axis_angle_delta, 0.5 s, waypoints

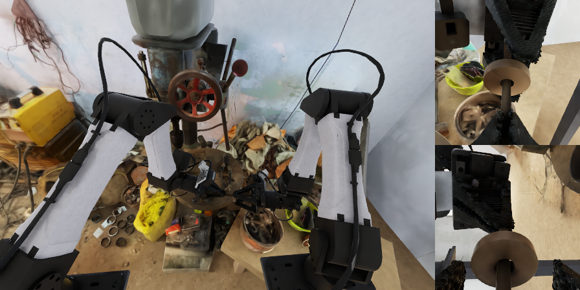R 243 -134 405, 21 96 -19, 11 -21 -97, 61. L 265 -83 404, -24 -94 -24, -97 25 0, 7. Camera -63 -8 915, 75 -11 -65, -9 -99 6

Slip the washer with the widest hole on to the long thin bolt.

right position: -0.7 -2.5 0.3; rotation: -0.19 -0.48 0.85 0.2; gripper: 6.2
left position: 1.4 4.7 -1.0; rotation: 0.33 0.07 0.94 3.4; gripper: 0.0
